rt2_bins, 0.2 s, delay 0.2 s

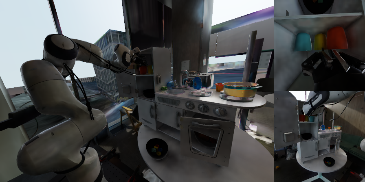R 737 135 696, 89 -17 -42, 20 98 5, 25. Camera -75 -370 681, 75 61 -24, 60 -79 -11

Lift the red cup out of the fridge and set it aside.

0 128 128 128 128 128 128 255
